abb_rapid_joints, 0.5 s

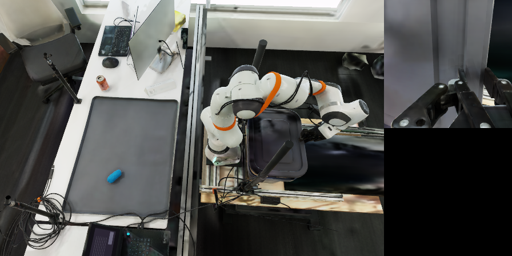R joints 44 4 135 -120 -3 96 91, 433 -16 314, -34 -1 -94, 94 0 -34, 29. Camera -101 -597 1481, -4 46 -89, 100 7 0
MoveAbsJ [44.1,3.9,135.3,-119.9,-3.4,96.4,91.4], vmax, fine, tool0;
g_MoveTo 28.8;

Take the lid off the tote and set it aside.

MoveAbsJ [41.2,-8.9,132.1,-109.0,9.9,94.2,91.6], vmax, fine, tool0;
g_MoveTo 0.0;
